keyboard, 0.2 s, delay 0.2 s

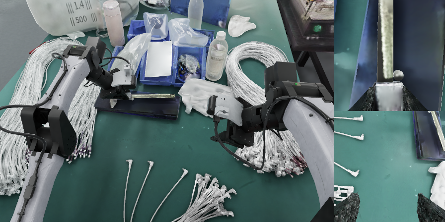R 128 521 355, -60 74 30, 20 -22 96, 59. L -148 664 599, 54 83 14, -2 18 -98, 28. Camera 716, 0 79 62, 100 0 0

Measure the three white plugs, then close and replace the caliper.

L> x28
